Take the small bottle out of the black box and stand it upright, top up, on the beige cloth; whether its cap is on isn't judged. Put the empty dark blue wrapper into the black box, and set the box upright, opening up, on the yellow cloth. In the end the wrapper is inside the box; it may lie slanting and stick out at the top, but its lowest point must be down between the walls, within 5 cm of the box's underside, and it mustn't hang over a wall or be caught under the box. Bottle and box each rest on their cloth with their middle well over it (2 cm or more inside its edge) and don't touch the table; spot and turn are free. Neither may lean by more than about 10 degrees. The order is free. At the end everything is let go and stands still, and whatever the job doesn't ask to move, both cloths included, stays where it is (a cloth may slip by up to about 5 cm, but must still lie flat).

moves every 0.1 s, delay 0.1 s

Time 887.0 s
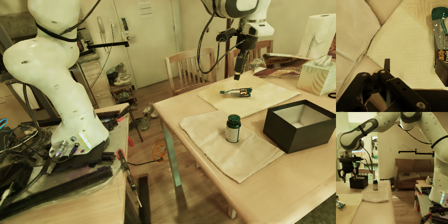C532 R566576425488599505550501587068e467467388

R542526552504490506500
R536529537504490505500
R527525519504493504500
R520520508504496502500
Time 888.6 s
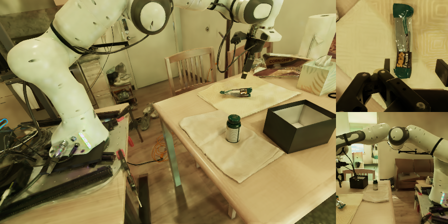C532 R579584443481598508539500592068e481498398

R498500499
R498500499
R498500499
R498500499
R498500499
R498500499
R498500499
R498499499
hold
R499498499
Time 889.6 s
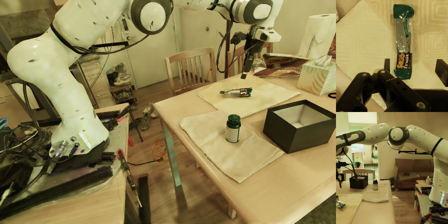C532 R579584443480598508539500592068e481498398

R500498499
hold
hold
hold
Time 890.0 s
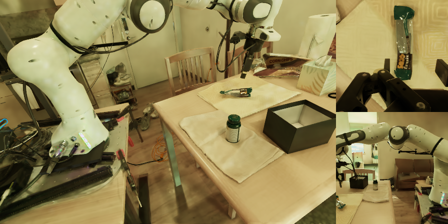C532 R578584443480598508538501592068e480497398

R502501500
R502501501
R502501501
R502501502
R508513499501499499500
R515525497501498499500
R512544498
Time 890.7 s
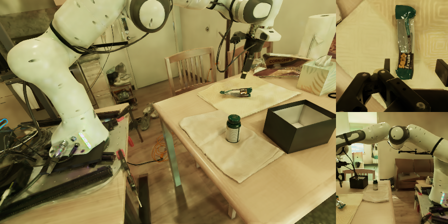C532 R579584442480598507539501592068e481498398

R509560500
R503564504
R501560506
R498546505
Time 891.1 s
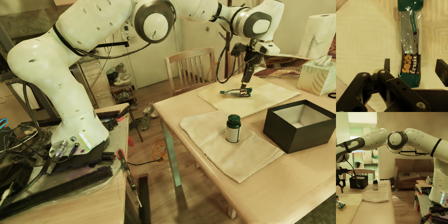C532 R579599441480598507539501592068e482505399

R496535504
R497520502
R499510501
R501504500
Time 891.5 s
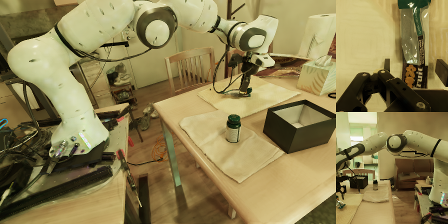C532 R578609443480598508539501592068e482508399

R502501499
R502501499
R502501499
hold
hold
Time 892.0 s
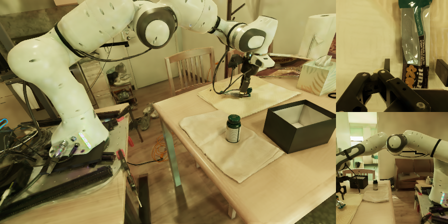C532 R578609442481598508538500593068e482508399

hold
R501501500500500500460
R500501500500500500460
R500501500500500500460
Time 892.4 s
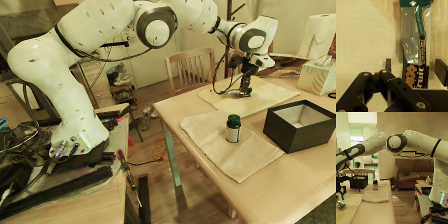C532 R578609442481598508537500593061e482508399

R500501501500500500460
R500501501500500500460
R500501501500500500463
R500501501500500500470
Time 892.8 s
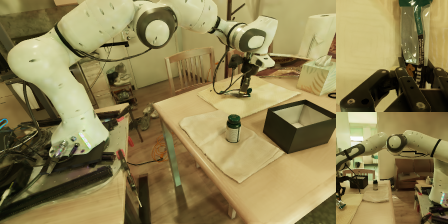C532 R578609442481598507537500593030e482508399

R500501501500500500470
R501487499500499499470
R502473497500498498490
R504450486500492492490
R505430475500486487490
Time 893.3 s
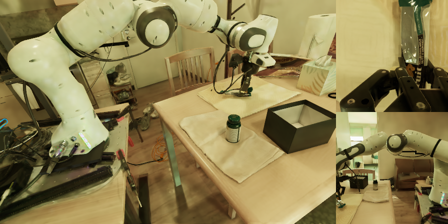C532 R580607442483598507535499594030e482506398

R504420459500481484490
R499417446499479483490
R496427435499478482490
R495438429499477482490
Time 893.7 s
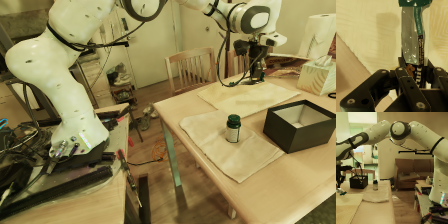C532 R588586432501600506518494598030e478487392

R495453424499477482490
R497463422499478482490
R500473421499479483490
R503479421499480483490
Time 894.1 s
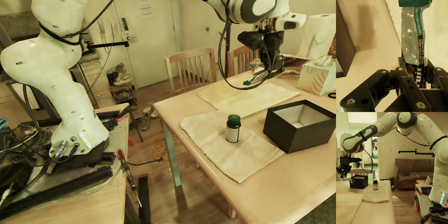C532 R593572409519598508495493600030e470471380

R507486423500480484490
R510490425501481484490
R510493435502483486490
R511494443502485487490
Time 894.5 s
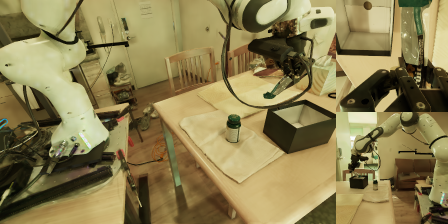C532 R598569382534594511474498597030e466467367

R511495460503488489490
R512497473503491491490
R509498489504494494490
R507497500504497496490
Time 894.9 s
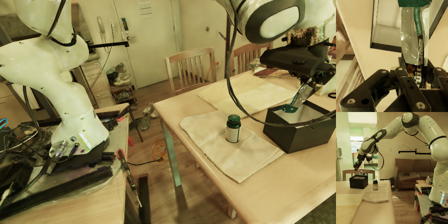C532 R600568366541590515463502593030e464468358

R506496506504498498490
R506495508504499498490
R506495506503500499490
R505496504503500499490
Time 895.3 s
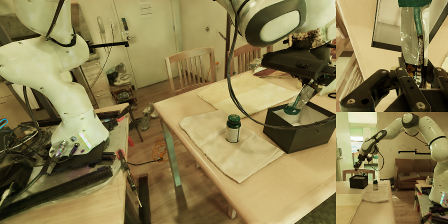C532 R600568366542589516460502592030e464468356

R505496502
R504497501
R503499500
hold
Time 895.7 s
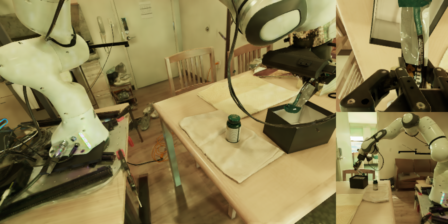C532 R601567367543588518461500592030e464469356

hold
hold
hold
hold
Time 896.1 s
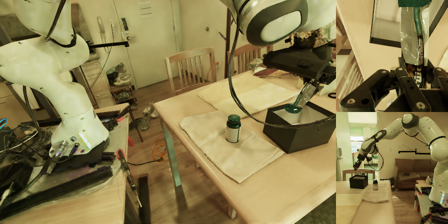C532 R602567367543588519461500592030e465470356

hold
R501513500
R502527500
R502545500
R504558499
R505560498
R506557497
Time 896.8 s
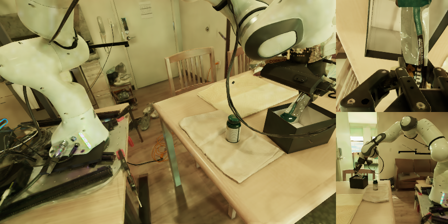C532 R601579368542589521460497592030e468474354

R505545497497501498490
R503534497497501498490
R503519497497500498490
R503508497497500498490
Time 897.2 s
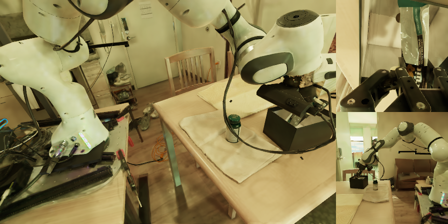C532 R601593368542588521461496592030e472482353

R504502496496500499490
R503499496496500499490
R503500497496500499490
R501501497496500499490
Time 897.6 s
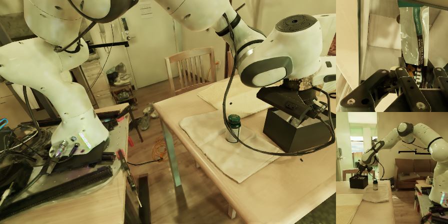C532 R601594368543588521461497592030e473483353

R501501498
hold
hold
hold
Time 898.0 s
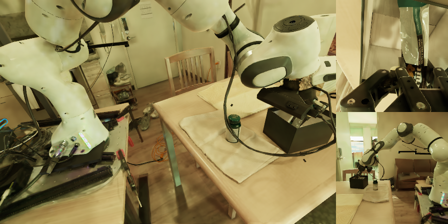C532 R602594367543588519460500592030e473483354

R499499499
R498499499
R498499499
R498498500
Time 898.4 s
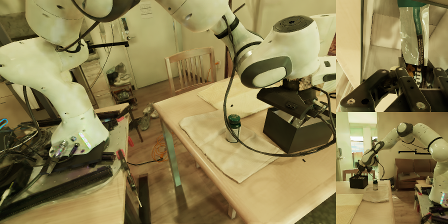C532 R602595367544588518461500592030e473483354

R498498500
R498498500500500501520
R498498500500500501520
R498499500500500501520
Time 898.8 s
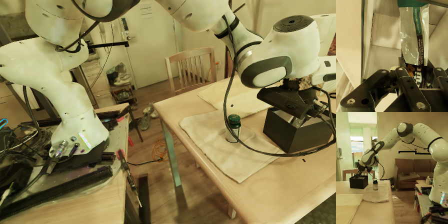C532 R602594367544588518461500592033e473483354

R498500500500499501513
R497501500
R497501500
R497501501
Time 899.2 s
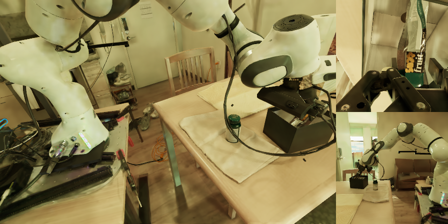C532 R602594367544588518462500592050e473483354

R497501500
R498501500
hold
hold
hold
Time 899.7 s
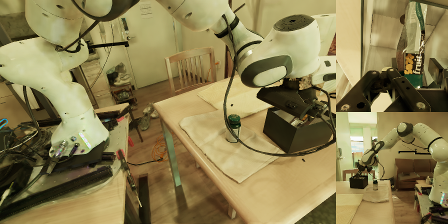C532 R602594367543589518461500592050e473483354

R495485498
R490470496
R485456499497505511500
R480447503494510523500
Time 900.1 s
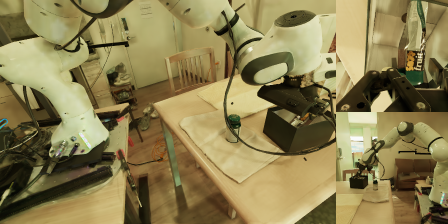C532 R601591366542589517461500592050e472480355

R481453518491514531500
R488461532489516532500
R496479539490515526484
R503498538492513521484
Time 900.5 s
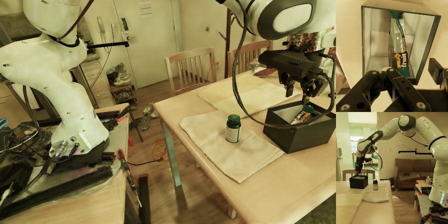C532 R592576370514599507472497596049e470473365

R509511523495509512487
R514518510497506506500
R516518501499503502500
R515515499
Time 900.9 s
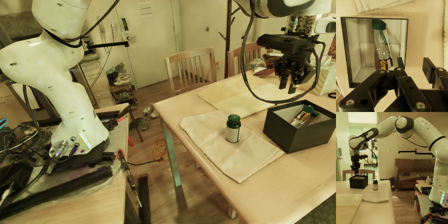C532 R590574377499600500479500598034e474477372

R514510502
R513508505
R511507506
R509504505
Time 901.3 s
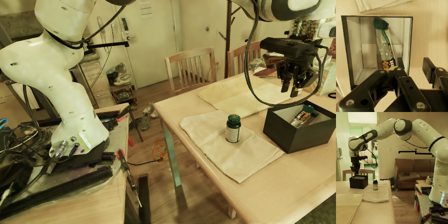C532 R591577376499600500480500598034e476480372

R506501502
R503498500
R501497498
R499497498
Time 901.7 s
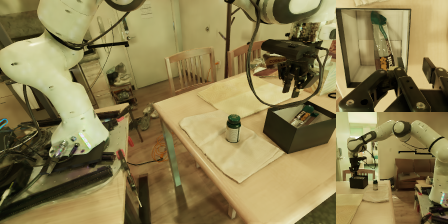C532 R594578378500600500481500598034e477483373

R498498499
R497500500
R497500500
R497500500
R497500500
R497500500
R497500500
R499513500
R502525500
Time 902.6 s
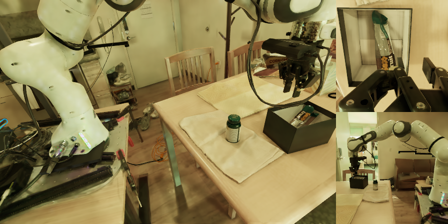C532 R594578377499600500481500598034e477483373

R503537500
R505545500
R506543500
R505537501500500497500
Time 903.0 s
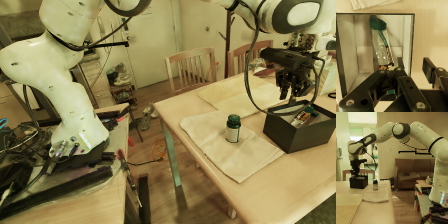C532 R592587377497600500481499598034e479486373

R505523501500500496500
R506511501500500496500
R507503501500500497500
R507500501500500497500
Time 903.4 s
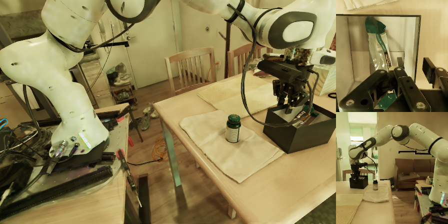C532 R592594377497600500480499598034e480489373

R507500500
R507500500
R505500500
R503501500
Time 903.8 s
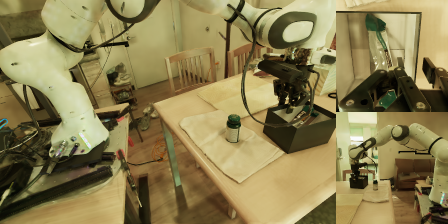C532 R593594377499600500480499598034e480489373

R502501500
hold
hold
hold
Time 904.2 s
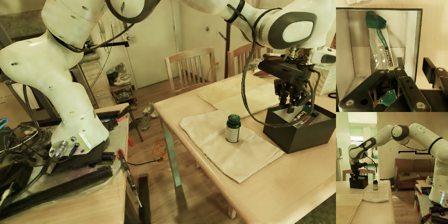C532 R593594377500600500480500598034e480489373

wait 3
R500501500500500500466
R500501500500500500466
R500501500500500500469
R500501500500500500479
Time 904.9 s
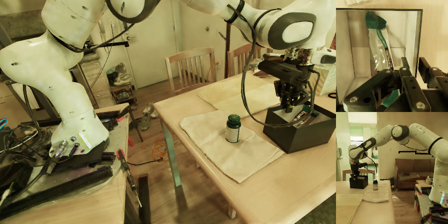C532 R593594377500600500480500598017e480489373

R500501500500500500488
hold
R500488501
R500475502
R499464505
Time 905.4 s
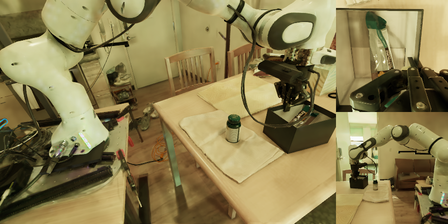C532 R593594377500600500480500598003e480489373

R498455508
R495462507
R492472506
R491483504501500503497
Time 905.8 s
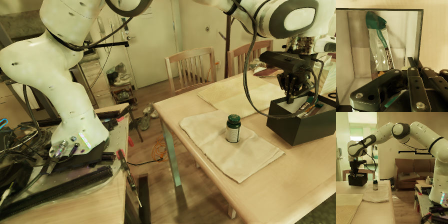C532 R595586379503600499480501598003e479486373

R490491502501500503497
R490493502501500503497
R490493502501500503497
R492492502
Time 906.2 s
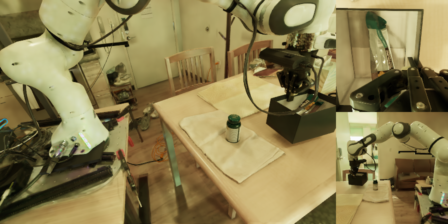C532 R595585379502600499480501598003e478485374

R494492502
R496494502
R497497502
R498500502
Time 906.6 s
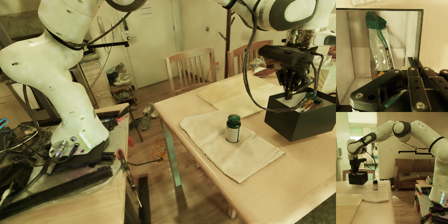C532 R593582379500600499480501598003e477483374

R499502501
R501502500
R502501500
R503500500
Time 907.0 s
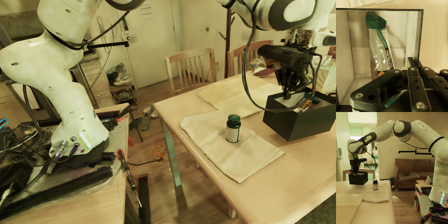C532 R592582379499600500480500598003e477483374

R503500500
R503501500
R503501500
R503501500
R503501500
R500500514
R497500527
R491500549
R485500566
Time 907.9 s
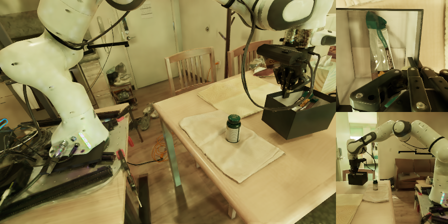C532 R592582383499600501480499598003e477482375

R481499577
R478497581
R476496580
R476496577498502499497
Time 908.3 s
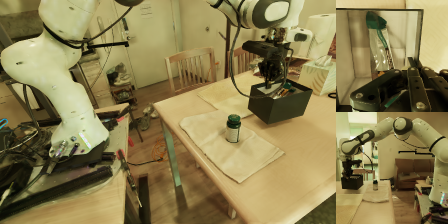C532 R588583407499600502479498598003e476480382

R477497574497502499497
R478498572497502499497
R481502567497501499497
R483506562497501498497
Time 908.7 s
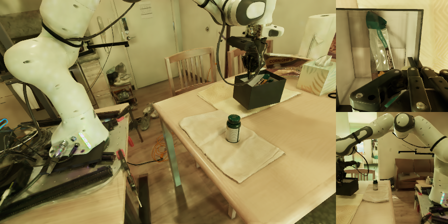C532 R581582432498600502480497598003e474478391

R487514549497501498497
R492522537497501498497
R499528520497501498497
R504532507497501498497
